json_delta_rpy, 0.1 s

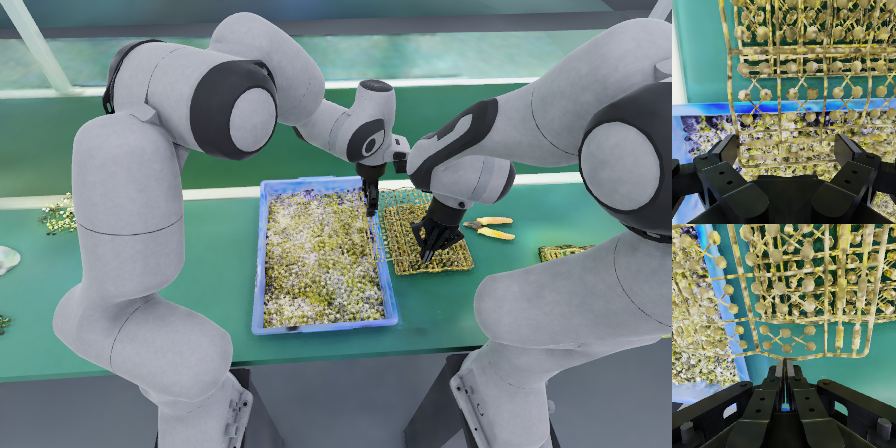R 265 -196 114, -26 24 -94, -6 -97 -23, 1. L 450 -82 102, -5 -1 -100, -100 0 5, 85. Camera -236 50 858, 63 -4 -77, -7 -100 0

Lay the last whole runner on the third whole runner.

{"right": {"position": {"x": 1.2, "y": -11.2, "z": 0.4}, "grip": 0.00}, "left": {"position": {"x": 1.0, "y": -11.4, "z": 0.3}}}
